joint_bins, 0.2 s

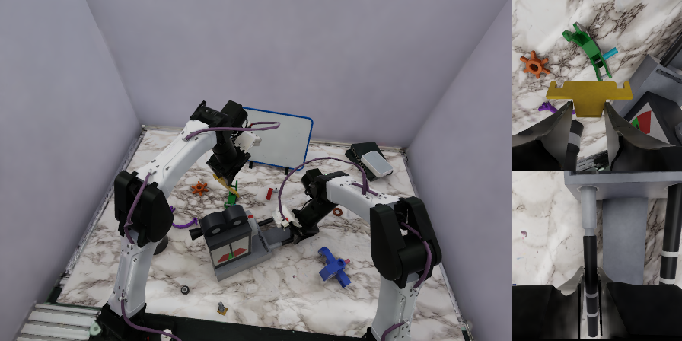R joints 22 116 80 -61 -38 -99, 293 -104 41, -32 54 -78, 87 49 -2, 15. L joints -24 126 128 -76 5 12, 411 122 162, 22 -17 -96, -60 -80 0, 37. Camera -77 5 810, 63 4 -78, 9 -100 3

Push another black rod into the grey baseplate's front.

131 126 126 132 128 133 0 128 128 128 128 128 128 60
